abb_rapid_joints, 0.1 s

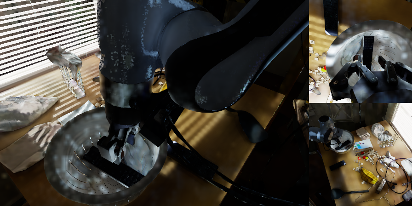R joints 16 26 3 -111 -6 145 37, 618 215 145, 13 1 -99, 20 98 4, 57. Camera 477 476 529, 19 -74 -65, -97 -26 1
MoveAbsJ [16.1,26.4,3.4,-111.2,-6.3,145.0,36.7], vmax, fine, tool0;
g_MoveTo 56.7;

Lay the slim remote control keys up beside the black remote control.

MoveAbsJ [17.3,28.3,2.6,-109.5,-7.4,145.7,38.7], vmax, fine, tool0;
g_MoveTo 57.4;
